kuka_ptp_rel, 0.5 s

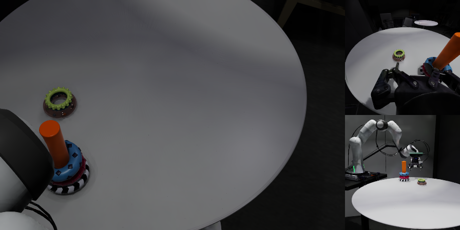R joints 30 43 -1 -98 -69 112 -39, 652 124 104, 39 -79 -48, -90 -44 -2, 88. Camera -2 -7 938, 55 -19 -81, -34 -94 -1

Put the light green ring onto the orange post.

PTP_REL {A1 -7.57, A2 5.69, A3 -0.68, A4 8.82, A5 0.41, A6 6.56, A7 -7.35}
